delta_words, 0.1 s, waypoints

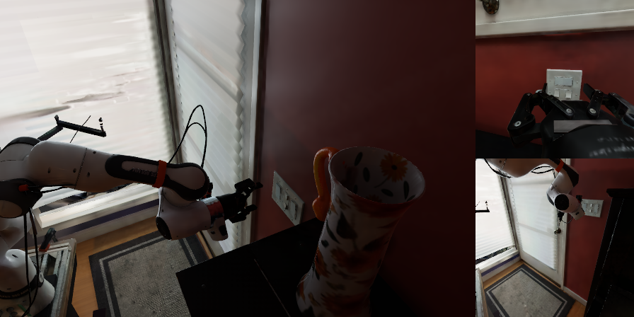R 74 743 780, 79 21 58, 17 -98 12, 88. Camera 1178, 0 60 80, 100 -1 0

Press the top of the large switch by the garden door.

R right 3 up 5 near 2 tipaway 0
